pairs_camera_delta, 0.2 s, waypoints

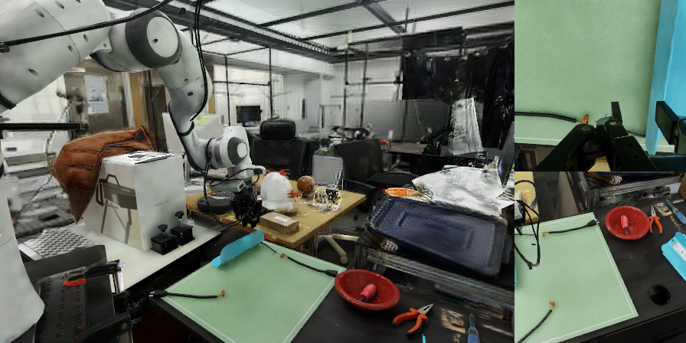R -30 187 978, 15 98 14, -76 2 65, 38. Camera 552, -2 -97 -23

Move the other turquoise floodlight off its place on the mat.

position x=-7 y=+3 z=+12 rotation rx=+0.2 ry=+0.6 rz=+1.6 grip=+1
